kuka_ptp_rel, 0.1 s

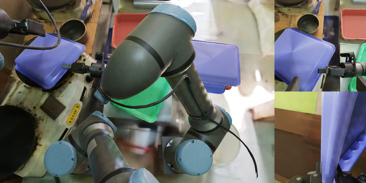R joints -39 -131 -117 -85 232 -85, 396 300 257, 0 94 35, 20 34 -92, 22. L joints -46 -55 -111 -86 73 41, 370 287 529, 44 -2 -90, -1 -100 2, 88. Camera 40 -51 945, 31 2 -95, -1 -100 -2

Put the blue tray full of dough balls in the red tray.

R: PTP_REL {A1 -0.03, A2 -0.04, A3 0.08, A4 0.11, A5 -0.09, A6 0.17}
R: GRIP(0.0)
